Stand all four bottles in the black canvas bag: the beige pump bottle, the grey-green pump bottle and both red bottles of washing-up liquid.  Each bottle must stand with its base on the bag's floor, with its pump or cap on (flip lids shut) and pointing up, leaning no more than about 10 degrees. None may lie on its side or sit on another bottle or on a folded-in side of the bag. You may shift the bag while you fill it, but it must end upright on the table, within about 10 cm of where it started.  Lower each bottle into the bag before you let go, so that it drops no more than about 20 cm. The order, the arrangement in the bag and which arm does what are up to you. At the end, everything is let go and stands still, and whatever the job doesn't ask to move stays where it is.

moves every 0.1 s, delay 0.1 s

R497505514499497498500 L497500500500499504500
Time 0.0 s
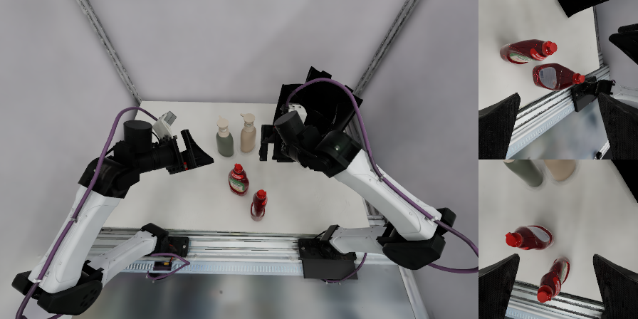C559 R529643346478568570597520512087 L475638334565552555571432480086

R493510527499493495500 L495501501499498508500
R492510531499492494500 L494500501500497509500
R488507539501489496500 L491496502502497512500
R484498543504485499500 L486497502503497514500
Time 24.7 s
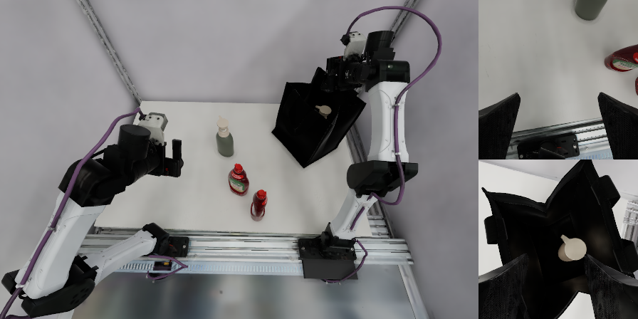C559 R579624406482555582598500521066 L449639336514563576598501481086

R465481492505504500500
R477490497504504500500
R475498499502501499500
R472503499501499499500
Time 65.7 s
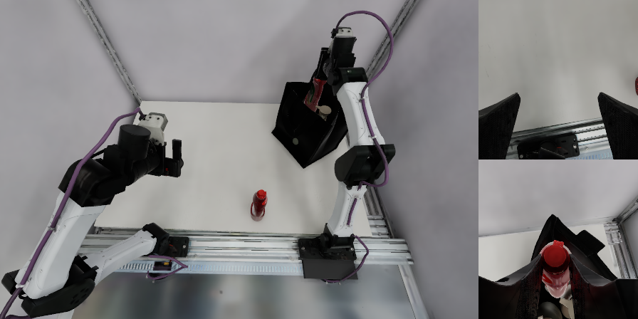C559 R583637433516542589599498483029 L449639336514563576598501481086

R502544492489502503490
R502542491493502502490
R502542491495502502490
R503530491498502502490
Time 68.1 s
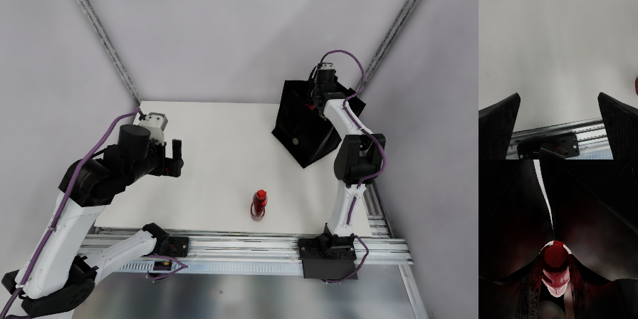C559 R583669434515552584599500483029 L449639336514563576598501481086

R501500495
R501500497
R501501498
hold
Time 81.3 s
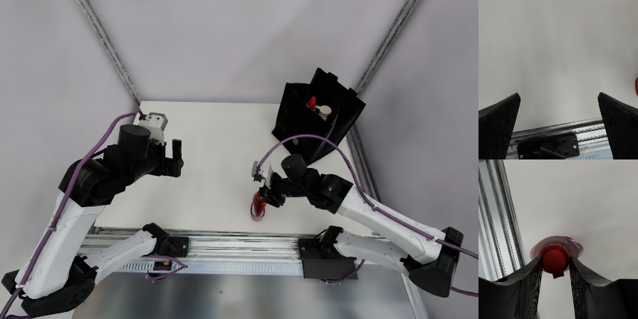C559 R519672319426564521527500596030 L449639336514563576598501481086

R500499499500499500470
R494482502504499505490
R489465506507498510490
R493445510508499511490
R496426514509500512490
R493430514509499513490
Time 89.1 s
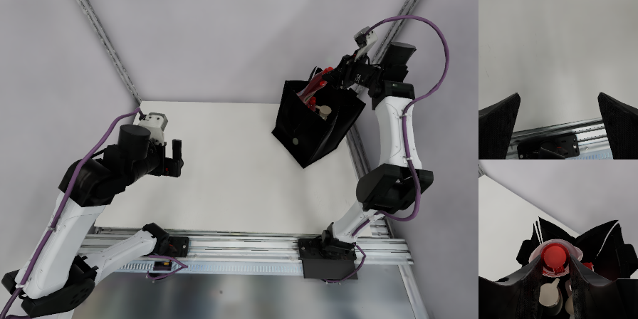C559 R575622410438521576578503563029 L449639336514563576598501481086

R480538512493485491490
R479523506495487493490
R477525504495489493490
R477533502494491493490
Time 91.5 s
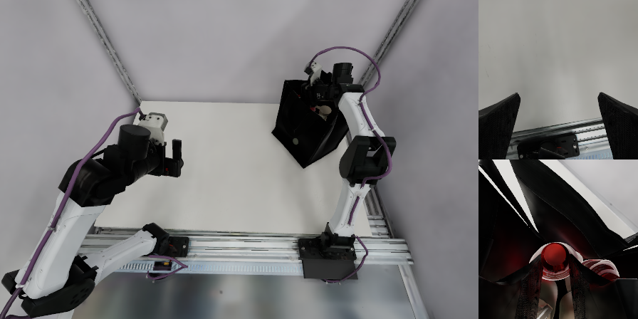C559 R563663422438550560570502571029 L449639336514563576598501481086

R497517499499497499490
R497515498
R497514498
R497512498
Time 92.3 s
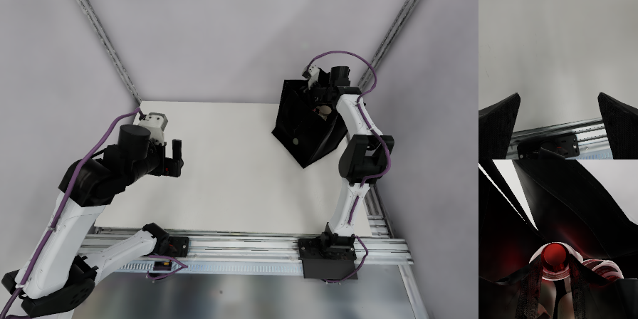C559 R563667422438552559569501573029 L449639336514563576598501481086

hold
R499499498
R499498498
R499498498
R499498498
R499498498
R499498498
R499498498
R499498499
R499498499499500501521
R499498499499500501521
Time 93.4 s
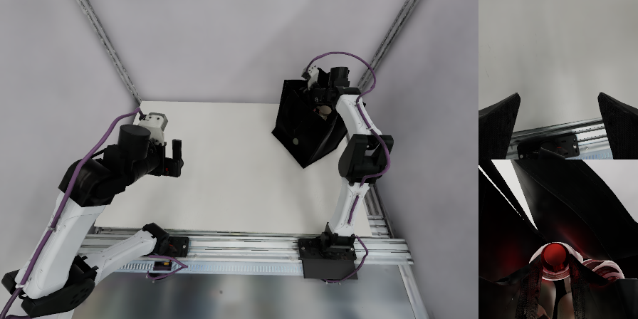C559 R563667422437552558568501573029 L449639336514563576598501481086

R499498499499500500520
R503502498498502499500
R504504498497503498500
R504504497497503498500
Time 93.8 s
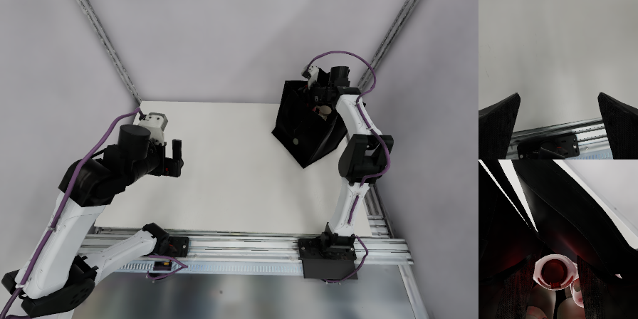C559 R561666422435549558566500575049 L449639336514563576598501481086

R504504497497503498500
R506491495497503498500
R509477493497503499500
R512458490499505500500
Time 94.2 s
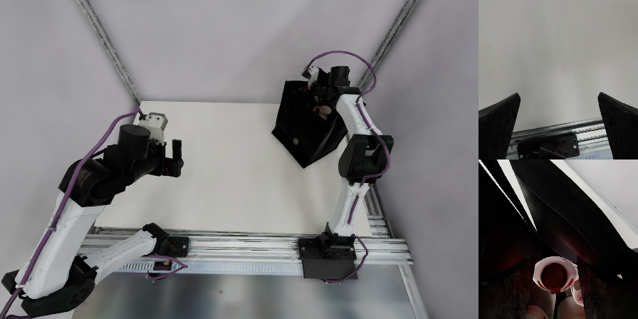C559 R562664422436550558567500574049 L449639336514563576598501481086

R512447487499507501500
R516443482498514501500
R519438480497520502500
R522439479496526502500
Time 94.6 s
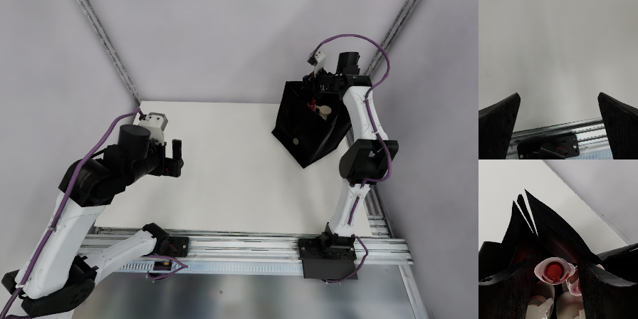C559 R563645420440546565572497569049 L449639336514563576598501481086

R522443479495529503500
R522457479494531503509
R521470478492531503509
R521482476490532503515
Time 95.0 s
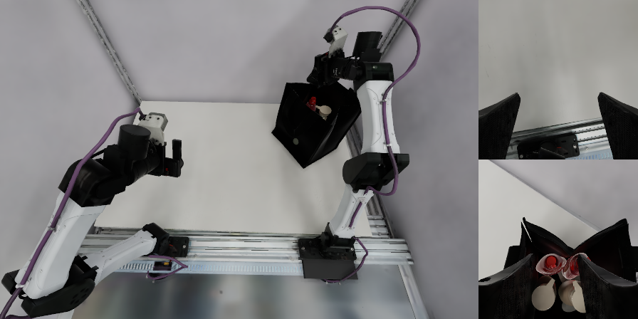C559 R570624415458543580587495549057 L449639336514563576598501481086

R519485474491531503509
R521492471490530502515
R522497469491528501509
R522501472491524501507
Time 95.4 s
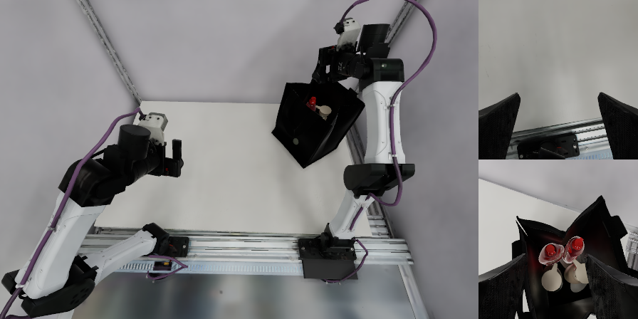C559 R574617408478546586597498526074 L449639336514563576598501481086

R517506480492518501500
R514513484491514501505
R512518488490511501505
R510517488491510500500
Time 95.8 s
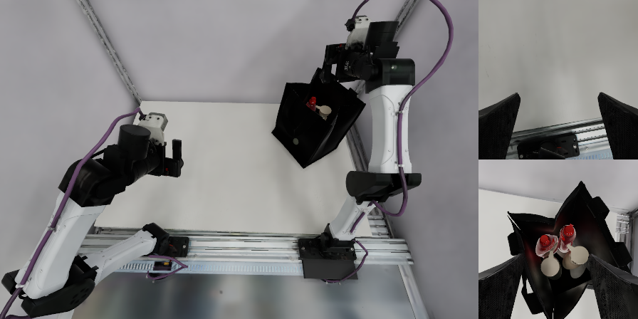C559 R578615403489547587599499513079 L449639336514563576598501481086

R509514488492509500500
R508510487494508500500
R507509487494508500500
R507509487494507500500
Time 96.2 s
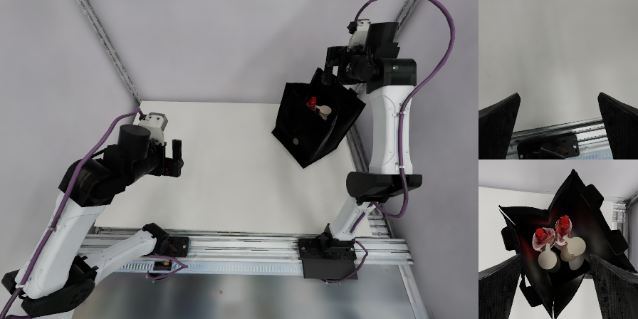C559 R580615400494549587600499507079 L449639336514563576598501481086

R506512489493507500500
R505514493493505501500
R504513495494504501500
R502511497496504501500
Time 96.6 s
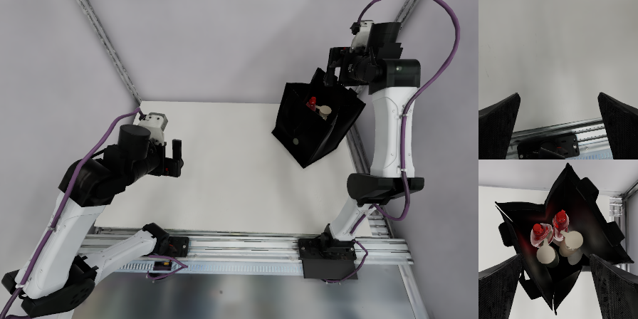C559 R581615398496552586600499504079 L449639336514563576598501481086

R502510498496503500500
R502510498496503500500
R502510498496503500500
R502510499496503500500
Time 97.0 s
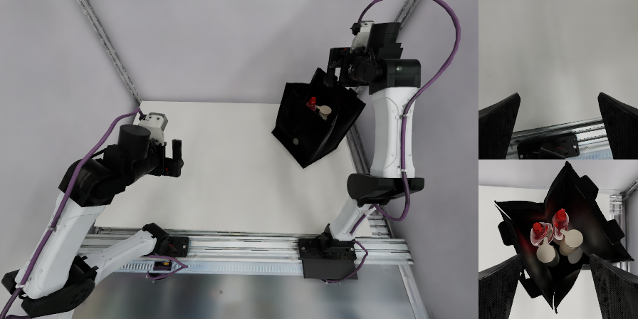C559 R581615398498552585600500503079 L449639336514563576598501481086

R501509499497502500500
R500508500
R500507500
hold
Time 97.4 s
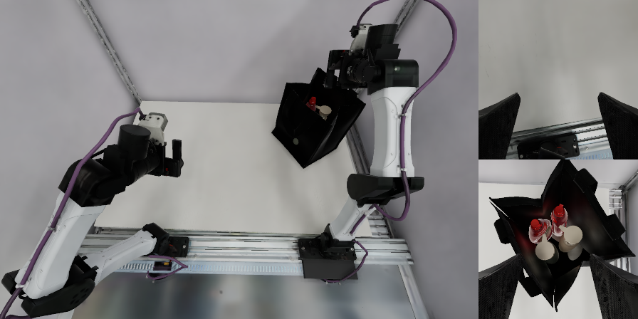C559 R581618397499555584600500501079 L449639336514563576598501481086

hold
R500497500
R500497500
R500497500
R500497501
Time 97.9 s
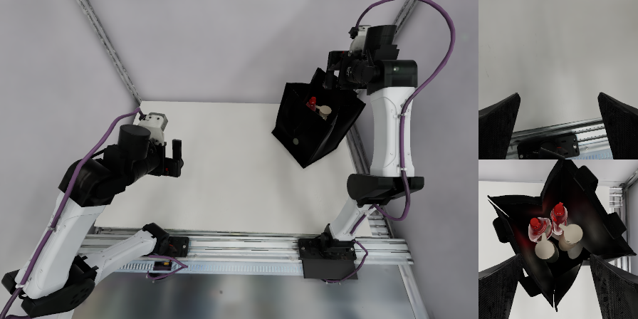C559 R581618397499555584600500501079 L449639336514563576598501481086

R500498501
hold
hold
hold
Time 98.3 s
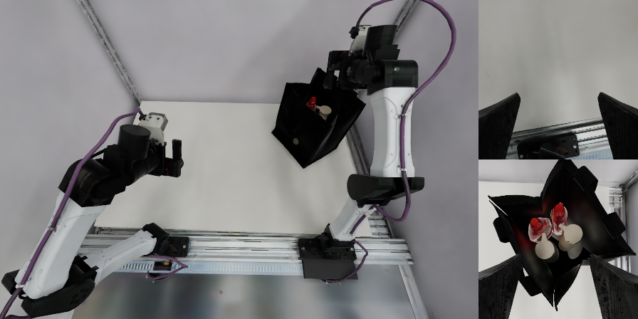C559 R581618397499555584600500501079 L449639336514563576598501481086

hold
hold
hold
hold
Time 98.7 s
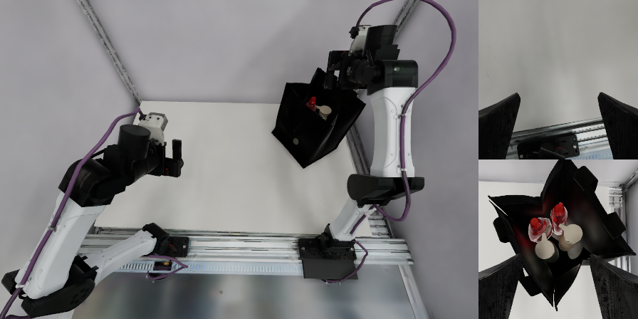C559 R581618397499555584600500501079 L449639336514563576598501481086

hold
hold
hold
hold
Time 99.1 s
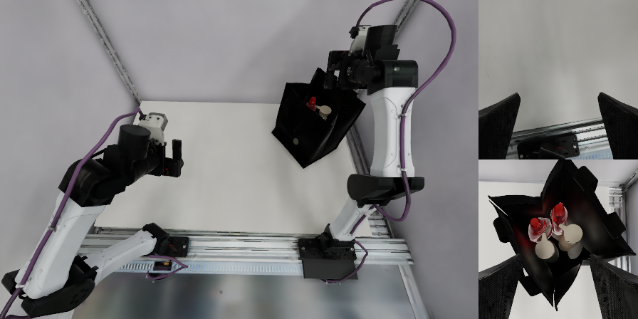C559 R581618397499555584600500501079 L449639336514563576598501481086

done
